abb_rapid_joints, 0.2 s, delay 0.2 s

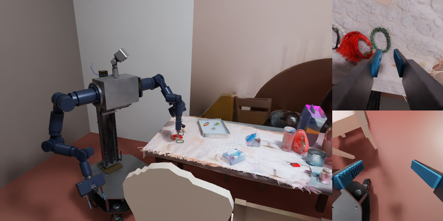R joints 88 -74 58 95 -4 -63 -144, 421 -420 -142, 46 0 -89, 1 -100 1, 92. L joints -121 -78 143 -116 -38 122 -109, 439 298 65, 0 0 -100, 66 -75 0, 23. Torso joints 526. Base. Head 46 52. Camera 1466 -877 847, -66 67 -34, 71 70 0
T_ROB_R: MoveAbsJ [88.0,-74.3,58.3,95.2,-3.8,-62.6,-144.0], vmax, fine, tool0;
T_ROB_R: g_MoveTo 91.5;
T_ROB_L: MoveAbsJ [-121.5,-78.3,142.6,-115.9,-37.8,121.7,-109.4], vmax, fine, tool0;
T_ROB_L: g_MoveTo 23.2;
Set_torso [525.8];
Set_base [0.0,0.0,0.0];
Set_head [45.9,51.5];

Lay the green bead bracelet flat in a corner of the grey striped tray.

T_ROB_L: MoveAbsJ [-120.7,-77.8,142.6,-113.6,-36.2,119.2,-108.6], vmax, fine, tool0;
T_ROB_L: g_MoveTo 22.7;
Set_head [45.8,51.5];
